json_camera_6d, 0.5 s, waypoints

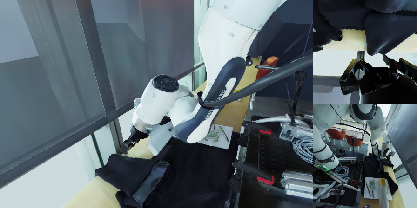R -102 171 615, -37 66 65, -52 43 -74, 70. Camera 515, -9 -91 -41
{"arm": {"position": [-0.102, 0.171, 0.615], "rotation": [0.771, 0.611, -0.181, -0.516, 0.431, -0.741], "gripper": 0.070}}

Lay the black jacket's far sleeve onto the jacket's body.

{"arm": {"position": [-0.134, 0.189, 0.638], "rotation": [0.784, 0.595, -0.176, -0.498, 0.433, -0.752], "gripper": 0.070}}
